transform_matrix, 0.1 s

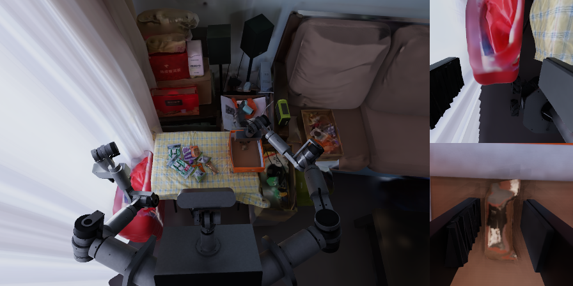R 625 -226 31, 30 1 -95, 1 -100 0, 38. L 354 443 148, 2 0 -100, -2 -100 -1, 72. Camera -88 -15 1307, 48 -2 -88, -4 -100 0
right matrix: 0.953 0.013 0.302 0.625 0.012 -1.000 0.006 -0.226 0.302 -0.003 -0.953 0.031; gripper: 0.038
left matrix: 1.000 -0.016 0.024 0.354 -0.016 -1.000 0.005 0.443 0.024 -0.005 -1.000 0.148; gripper: 0.072

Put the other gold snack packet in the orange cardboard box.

right matrix: 0.952 0.010 0.305 0.627 0.007 -1.000 0.010 -0.226 0.305 -0.007 -0.952 0.070; gripper: 0.036
